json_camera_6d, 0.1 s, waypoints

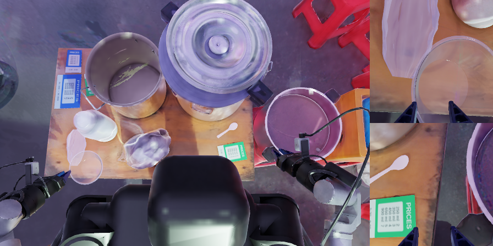R 354 105 987, -31 -40 86, 95 -9 30, 31. L -473 195 1019, 24 -38 89, 93 -18 -32, 31. Camera 1151, 0 -18 -98
{"right": {"position": [0.354, 0.105, 0.987], "rotation": [0.046, -0.910, -0.411, 0.951, -0.086, 0.296], "gripper": 0.031}, "left": {"position": [-0.473, 0.195, 1.019], "rotation": [-0.283, -0.906, -0.314, 0.929, -0.178, -0.324], "gripper": 0.031}}

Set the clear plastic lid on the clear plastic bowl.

{"right": {"position": [0.354, 0.105, 0.986], "rotation": [0.049, -0.911, -0.410, 0.951, -0.083, 0.297], "gripper": 0.032}, "left": {"position": [-0.428, 0.226, 1.002], "rotation": [-0.660, -0.749, -0.059, 0.679, -0.560, -0.476], "gripper": 0.032}}
